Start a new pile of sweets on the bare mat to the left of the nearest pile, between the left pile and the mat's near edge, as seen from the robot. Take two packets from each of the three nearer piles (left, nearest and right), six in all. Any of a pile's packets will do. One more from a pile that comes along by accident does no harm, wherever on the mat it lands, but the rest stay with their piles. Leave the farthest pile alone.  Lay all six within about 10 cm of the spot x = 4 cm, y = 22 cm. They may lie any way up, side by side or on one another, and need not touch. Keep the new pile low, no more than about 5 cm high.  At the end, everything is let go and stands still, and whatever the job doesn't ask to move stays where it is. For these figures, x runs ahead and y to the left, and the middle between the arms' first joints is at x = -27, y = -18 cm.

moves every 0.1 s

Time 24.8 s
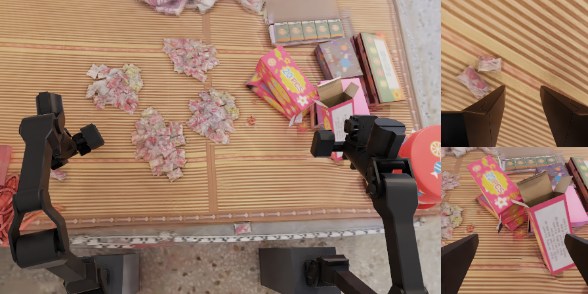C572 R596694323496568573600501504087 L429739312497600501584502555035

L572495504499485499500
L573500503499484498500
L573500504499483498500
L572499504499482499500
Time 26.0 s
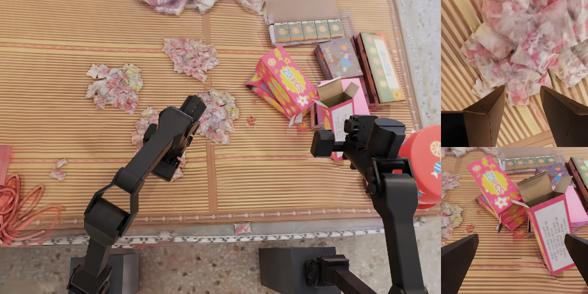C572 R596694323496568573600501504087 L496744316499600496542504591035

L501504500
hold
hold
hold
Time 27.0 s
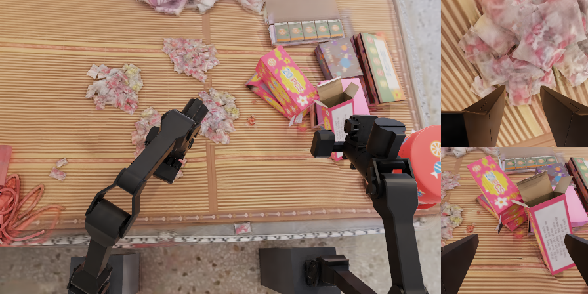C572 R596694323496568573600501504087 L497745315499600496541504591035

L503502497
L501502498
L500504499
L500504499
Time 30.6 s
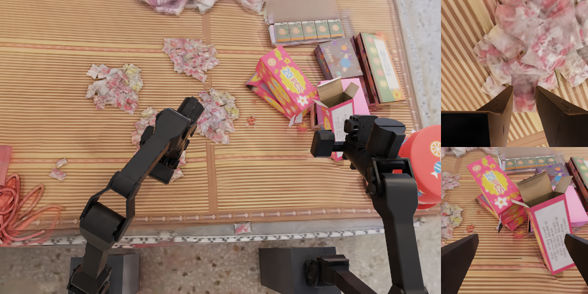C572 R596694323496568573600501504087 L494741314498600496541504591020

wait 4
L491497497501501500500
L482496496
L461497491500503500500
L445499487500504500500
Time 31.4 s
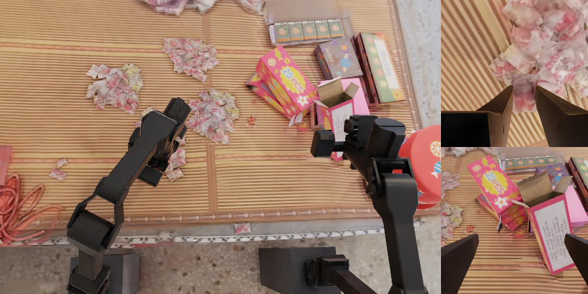C572 R596694323496568573600501504087 L487739312499600497542504590020

L435500484500506500500
L434500484500507500500
L433500483500507500500
L434500483500508500500
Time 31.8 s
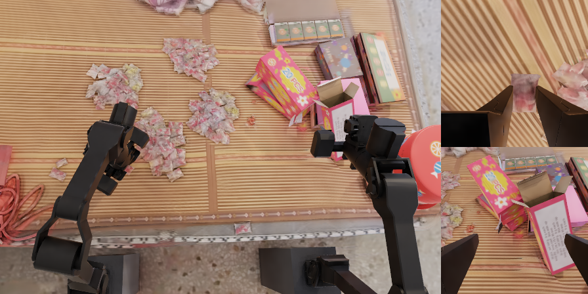C572 R596694323496568573600501504087 L458739304500600496551504586020

L433501483500508500500
L434500484500508500500
L436501484500507501500
L438502484500508501500
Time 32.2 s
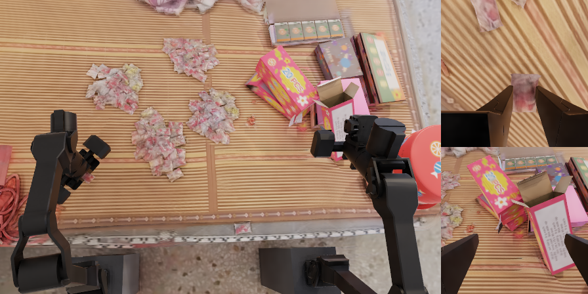C572 R596694323496568573600501504087 L432739297501600496560503580020

L451511487500507500500
L462518491500505500500
L481520495500503500500
L492517497500502500500
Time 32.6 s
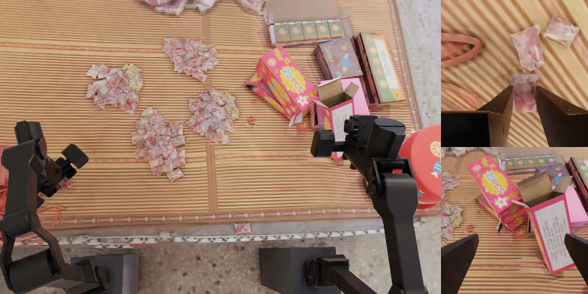C572 R596694323496568573600501504087 L420745294501600496565502576020

L499511499500502500514
L499505500500501500514
L500501500500500500508
hold
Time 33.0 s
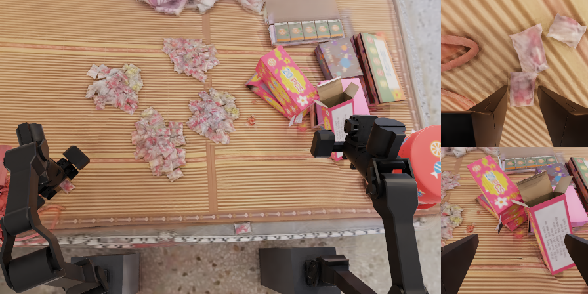C572 R596694323496568573600501504087 L419747294501600496566502575031

hold
hold
hold
L504491500
L507481501500502500500
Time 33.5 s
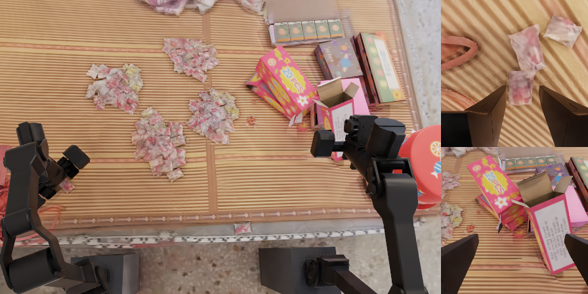C572 R596694323496568573600501504087 L420745294501600496566502575032

L530477505500503500505
L552480506500504500505
L566489508500506500507
L568497508500507500500
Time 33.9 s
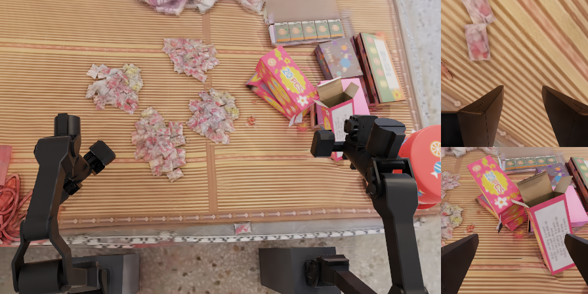C572 R596694323496568573600501504087 L440739297500600495572503570040

L569500508500507500508
L569500508500507500505
L569499509500507500508
L570500509500508500500
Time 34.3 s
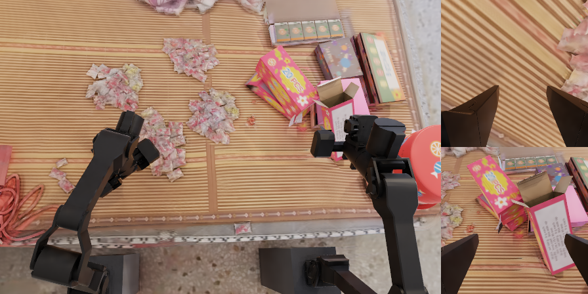C572 R596694323496568573600501504087 L464739300499600496578503563048

L568500508500507500500
L567501507500507500500
L554507506500505500500
L543514504500505500500
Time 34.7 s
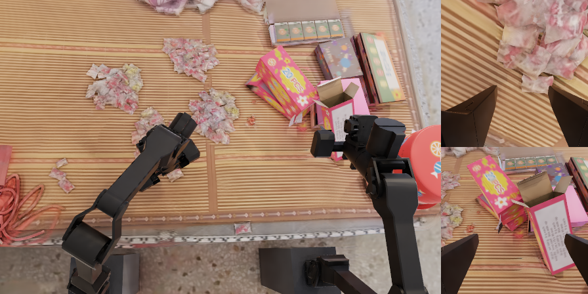C572 R596694323496568573600501504087 L491741303498600496584504554051

L523517503500504500500
L511516502
L502510501
L500504499
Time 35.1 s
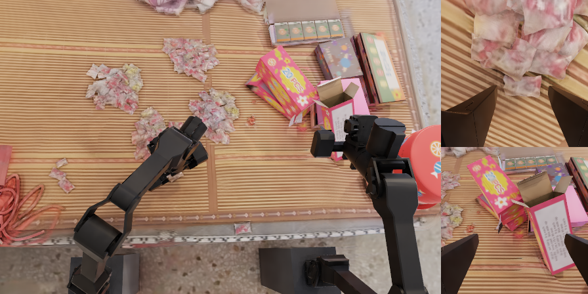C572 R596694323496568573600501504087 L495746304498600496585503552051

hold
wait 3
L501501500500502500500
L501504501
L501505501500503500500
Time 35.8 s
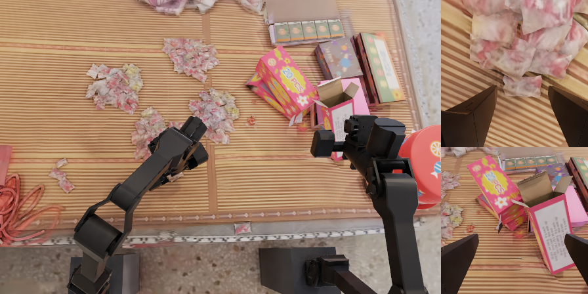C572 R596694323496568573600501504087 L495747304498600496586503551051

L500503500
L500503500
L500504500
L500504500
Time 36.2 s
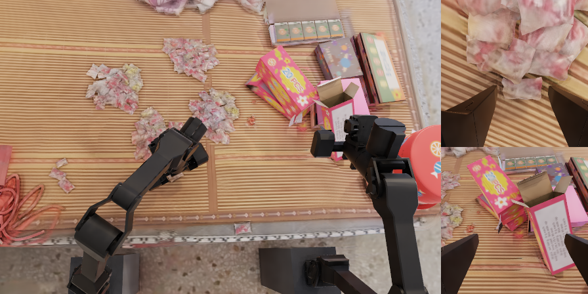C572 R596694323496568573600501504087 L495748304498600496587503549051

L500504500
L501505500
L500504500
L500504500
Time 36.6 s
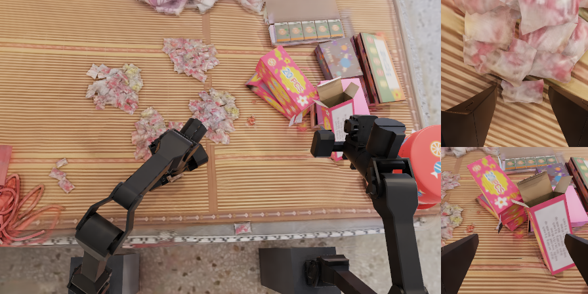C572 R596694323496568573600501504087 L495750304498600496587503549051

L501504499
L502504498
L502504498
L501505498
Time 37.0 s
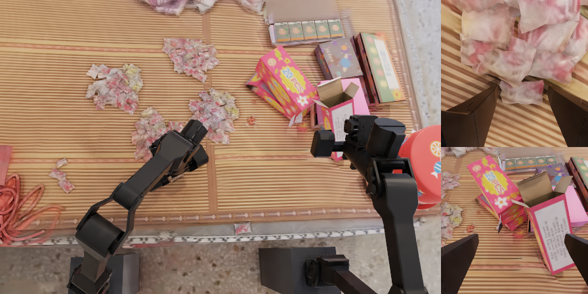C572 R596694323496568573600501504087 L496751304498600497587503549051

L500500500
L500500500
L500500500
hold
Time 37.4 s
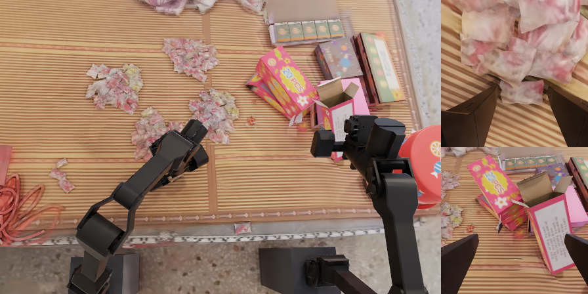C572 R596694323496568573600501504087 L496751304498600497587503549050

L500501500501500500495
L500502501501500500495
L500502500500500500494
L500501500500500500494
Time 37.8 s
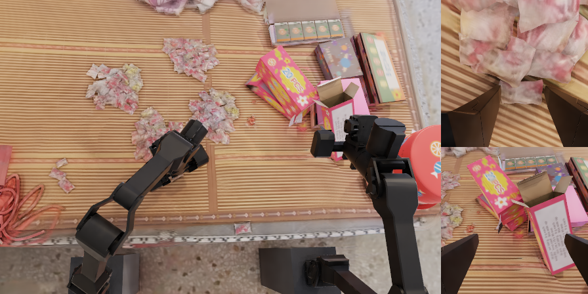C572 R596694323496568573600501504087 L496751304499600498587502549039

L500501499500500500494
L499501499500500500494
L499501500500500500494
L499501499499500500494
